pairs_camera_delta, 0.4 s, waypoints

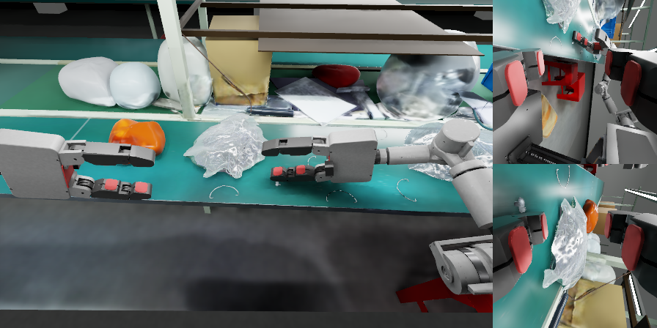R 79 -4 737, -95 5 31, -27 -65 -71, 106. L -258 31 612, 93 9 35, 32 -65 -69, 106. Base. Head 0 46. Camera 601, 0 -69 -72

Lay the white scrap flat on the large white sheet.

R: position x=-4 y=+16 z=-15 grip=-1 | L: position x=+0 y=+0 z=+0 rotation rx=+0.0 ry=+0.0 rz=+0.0 | base forward=+0 left=+0 turn_left=+0.0
